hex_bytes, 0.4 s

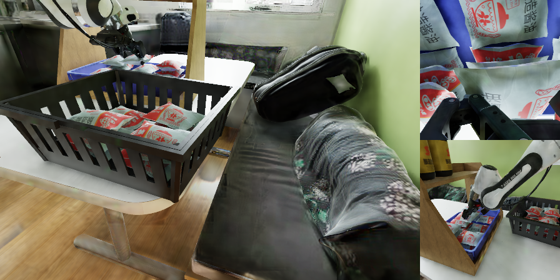R -313 202 964, 16 87 46, -95 1 31, 70. Camera 323, 2 51 86, 100 -4 0

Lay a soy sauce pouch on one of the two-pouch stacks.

79981495874577B700A62
